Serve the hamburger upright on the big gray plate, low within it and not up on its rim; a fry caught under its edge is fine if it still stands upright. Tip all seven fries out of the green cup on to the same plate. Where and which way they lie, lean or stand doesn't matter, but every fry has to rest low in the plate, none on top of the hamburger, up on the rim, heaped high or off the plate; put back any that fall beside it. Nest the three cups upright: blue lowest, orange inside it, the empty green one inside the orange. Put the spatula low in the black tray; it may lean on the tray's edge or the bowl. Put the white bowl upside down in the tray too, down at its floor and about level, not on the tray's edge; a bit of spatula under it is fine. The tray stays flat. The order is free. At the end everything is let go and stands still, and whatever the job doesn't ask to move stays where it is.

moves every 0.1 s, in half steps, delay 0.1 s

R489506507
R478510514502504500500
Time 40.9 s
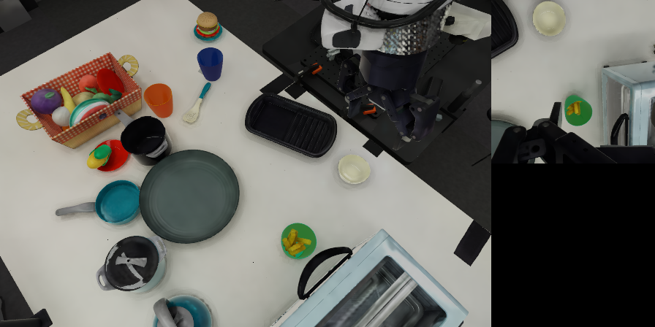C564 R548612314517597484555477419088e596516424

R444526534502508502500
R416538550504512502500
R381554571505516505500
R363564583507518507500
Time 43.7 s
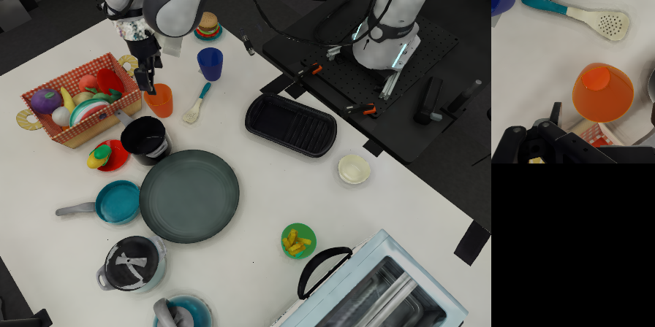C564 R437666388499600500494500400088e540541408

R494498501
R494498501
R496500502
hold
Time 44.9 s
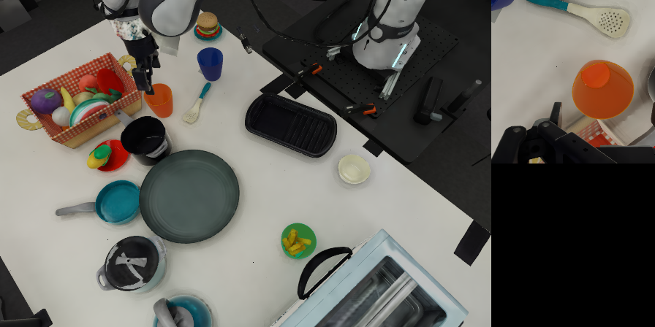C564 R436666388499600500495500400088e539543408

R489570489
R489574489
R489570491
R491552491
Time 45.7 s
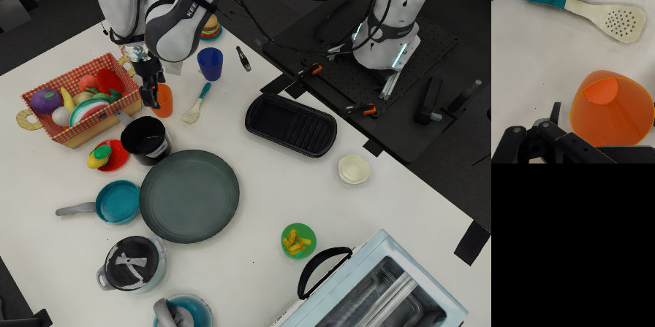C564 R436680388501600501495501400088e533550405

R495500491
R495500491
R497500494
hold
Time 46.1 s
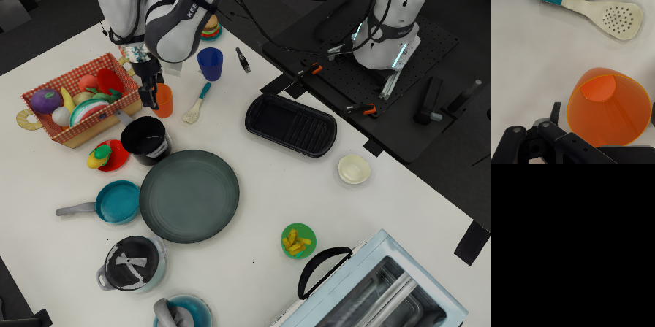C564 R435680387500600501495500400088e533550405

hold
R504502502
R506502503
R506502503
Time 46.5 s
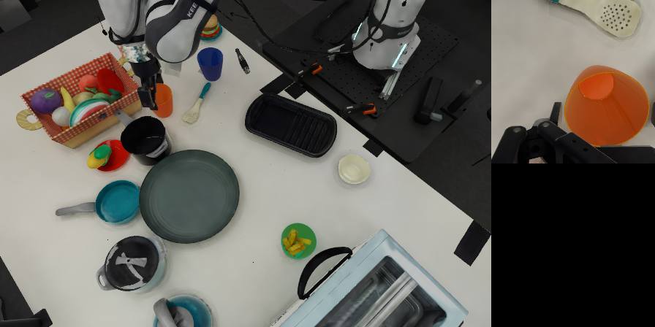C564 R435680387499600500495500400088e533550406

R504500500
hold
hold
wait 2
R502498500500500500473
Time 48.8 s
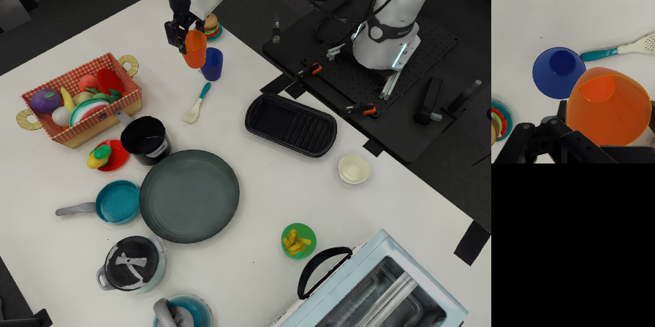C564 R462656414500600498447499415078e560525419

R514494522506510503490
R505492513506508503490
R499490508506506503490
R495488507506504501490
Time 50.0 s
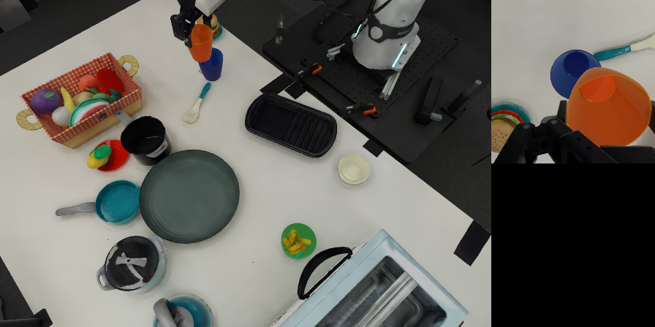C564 R465655417499600501442500419078e563523421

R507500509500502498490
R514500516500506500490
R523514527500510500490
R534530534498512500490
R527552525498508500490
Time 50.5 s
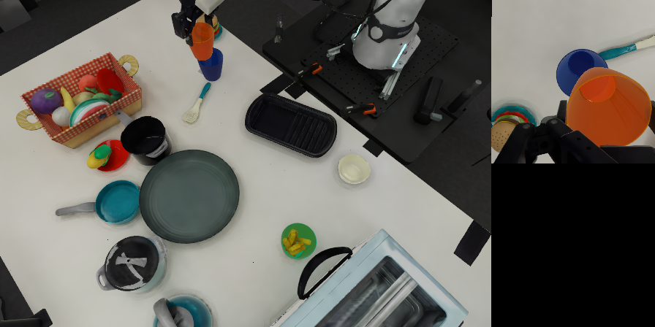C564 R466656420500600502439501421078e563523421

R514570514498506504490
R502576504498504504490
R494582499
R492580497
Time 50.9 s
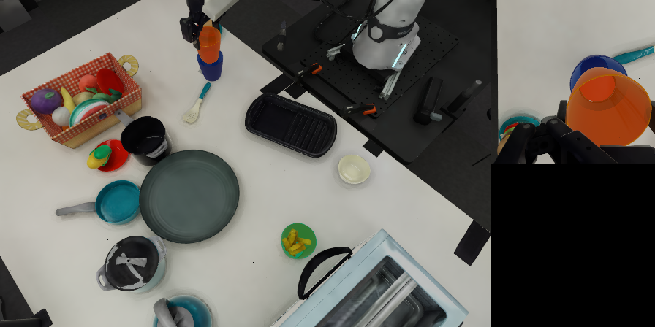C564 R470664422501600502436502423078e560524420

R490576497
R490564501496498504490
R490552503496496504490
R488536503496496504490
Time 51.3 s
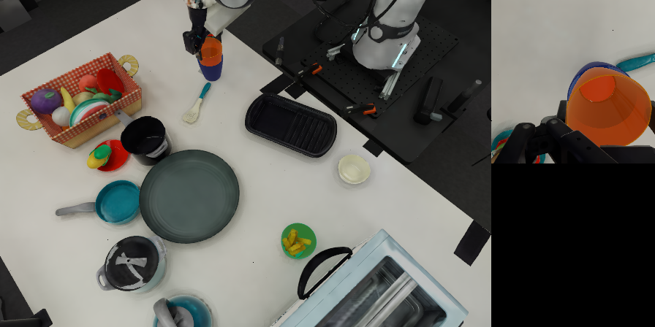C564 R470673422501600503436503423078e555527417

R488524503496496504490
R492516501496498504514
R496514500494498503511
R496514500494498503511
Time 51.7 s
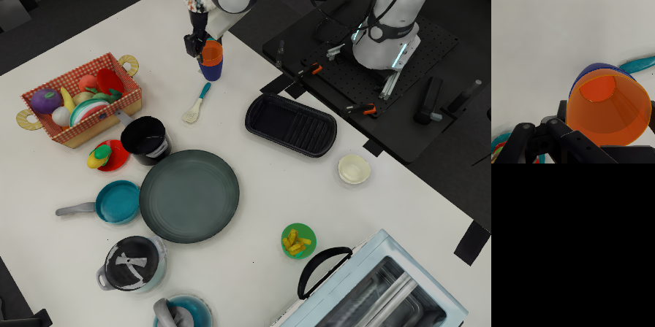C564 R470674422501600503436503423081e554528417

R496514500494498503500
R496514500496498504500
R496514500496498504500
R496514500496498504500
R496514500496498504500
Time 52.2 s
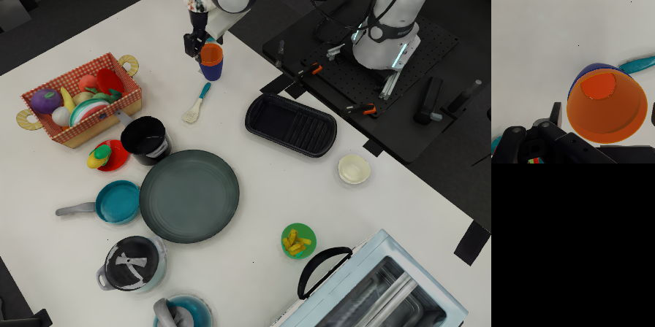C564 R470674422501600502436502423089e554528417

R498514502
R500512504
R502506502
hold
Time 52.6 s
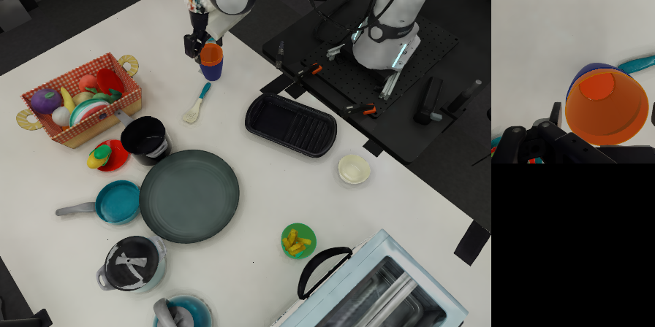C564 R470676423500600501436500423089e553529417

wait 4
R502484500
R504472500
R499460526502510500500
R494448552504522502500
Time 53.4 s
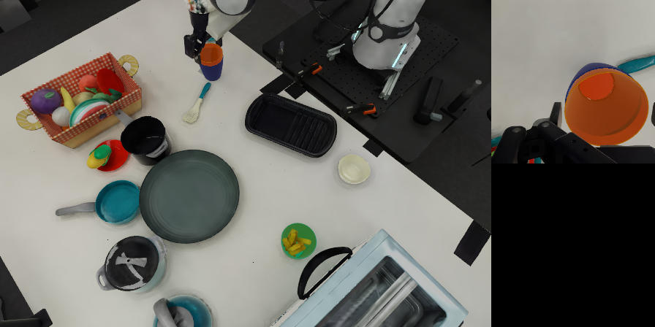C564 R469675423499600500436499423089e553528418

R488450599510544503500
R486454633514562502500
R488464650518574502500
R488472654518580502500
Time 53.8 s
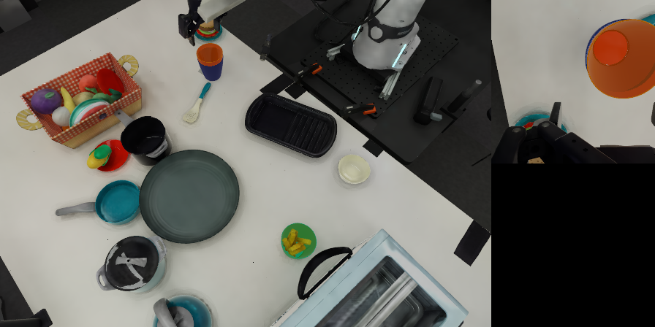C564 R466670437496600504422499438089e555527420

R488482636518574504500
R488492621518570502500
R490502600518558500500
R490508583518550500500
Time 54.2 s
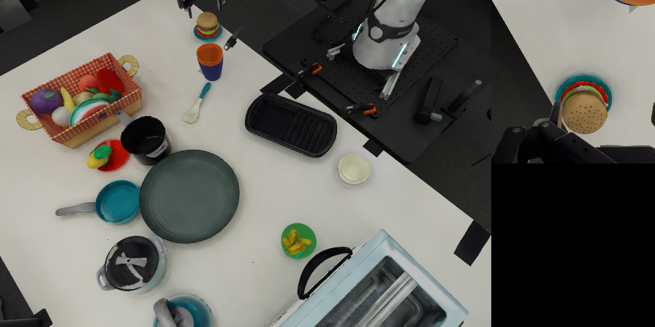C564 R466667457495599511405498470089e554527423

R489508559516536498500
R489506543514526498500
R487502527512516497500
R488498517510510497500
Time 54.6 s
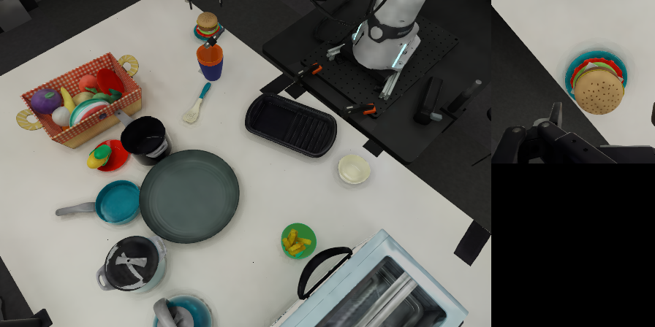C564 R466669466497599516401499488089e551529422

R489496511508506497500
R491494509508504497500
R491494509508504497500
R491494509508504497500
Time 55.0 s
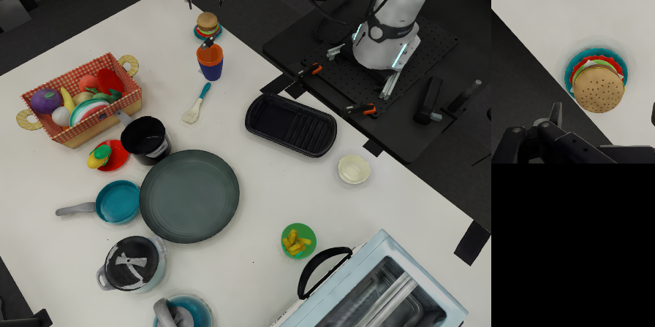C564 R466669466497599516401499489089e550530421

R493494507506504497500
R498498504
hold
hold
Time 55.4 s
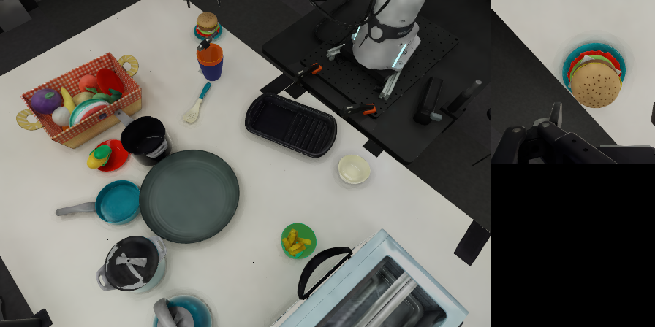C564 R464668467498598520400500491089e549530420

hold
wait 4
R498512502498502502500
R497526506498506502500
R494558513496512502500
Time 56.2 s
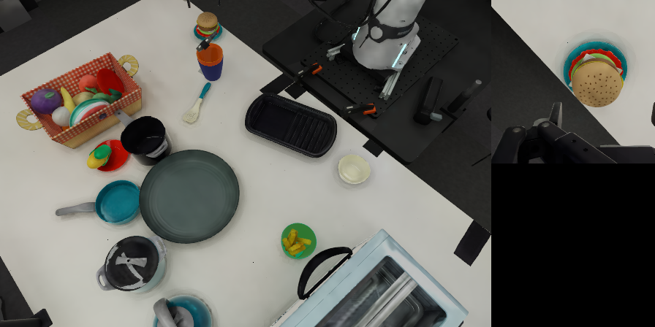C564 R465669468499598520400501491089e548531420

R488588519494518501500
R486596520496514504500
R484592520498508504500
R488574515
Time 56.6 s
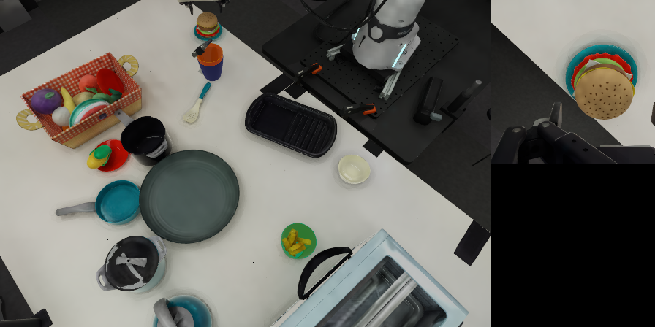C564 R465678470502598519400502499089e543536420

R491556507
R490534503495498505500
R490518501495498505500
R490510501495498505500
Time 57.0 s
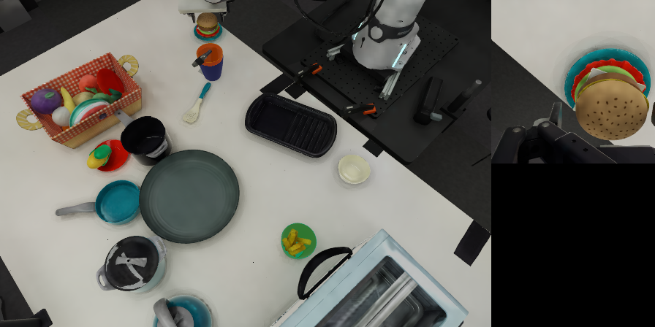C564 R466686471503598520400503501089e537541419

R490506501495498505500
R490506501495498505500
R492506501495498505500
R494506501496496504500
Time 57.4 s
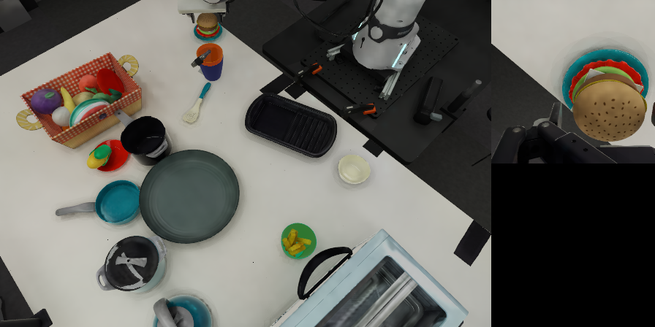C564 R465686471502598519400502501089e537541419

R496506502
R498504502
hold
hold
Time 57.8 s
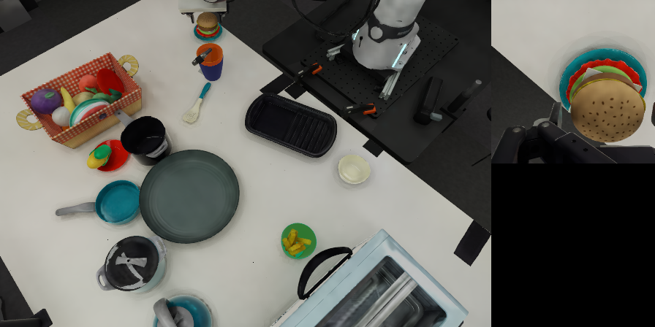C564 R464686471500598518400500499089e537541421

hold
hold
hold
hold
R500500500500500500460
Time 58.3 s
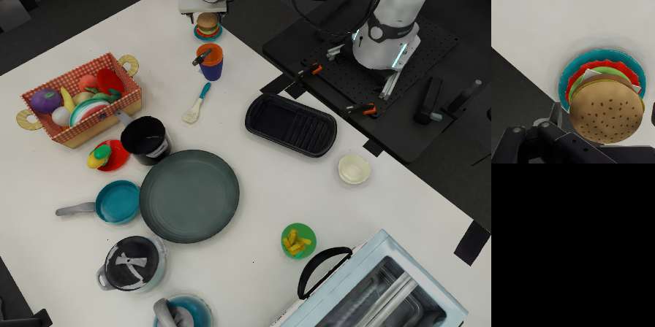C564 R464686471500598517400500499089e536541421

R500498500500500500460
R500498500500500500460
R500498500500500500468
R502498500500500500477
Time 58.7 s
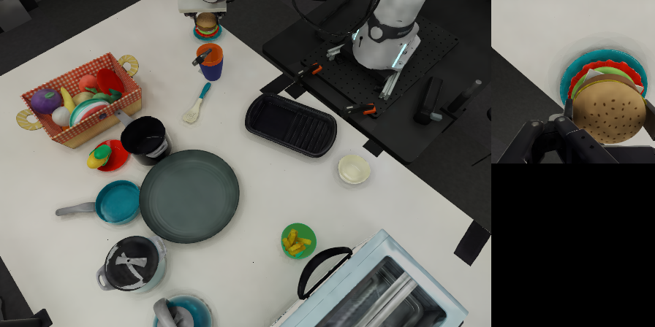C564 R464686471500598517400500499062e537541421

R504502500500502500482
R504486498500502500482
R504472498500500500482
R506432487
R509390473500498500490
R521366426500490498490
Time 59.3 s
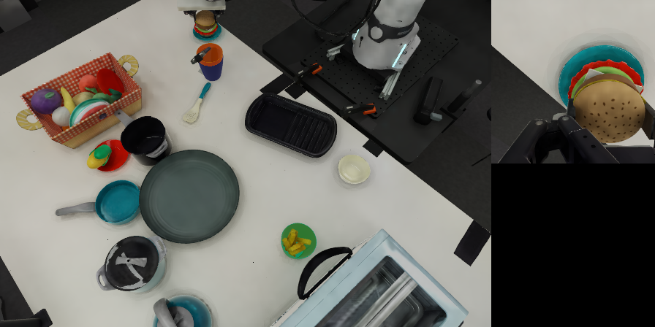C564 R463682472499598519400499498062e540538419

R536356383498486498490
R552370345496482498490
R565386328494480497490
R567410321494480497490
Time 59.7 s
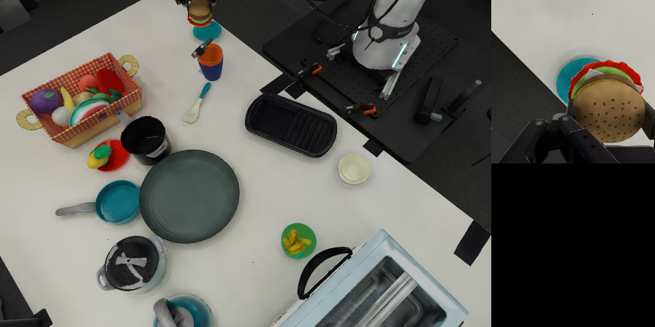C564 R462663454497598520401500487062e553529417

R567428323494480497490
R559452322496478500490
R551472325498478500490
R541494324500476498490
